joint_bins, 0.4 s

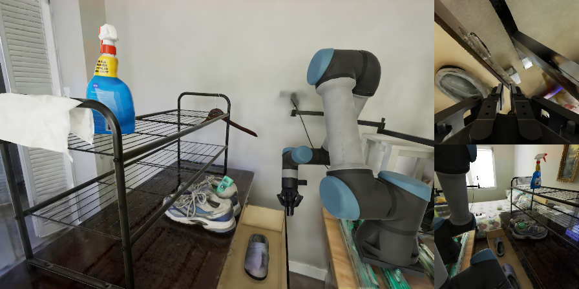R joints -247 -59 127 -128 -85 55, 272 -246 -97, -12 48 -87, -82 45 36, 11. Camera 308 691 447, 33 -91 -26, -94 -35 5

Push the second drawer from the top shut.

114 136 120 139 133 153 0
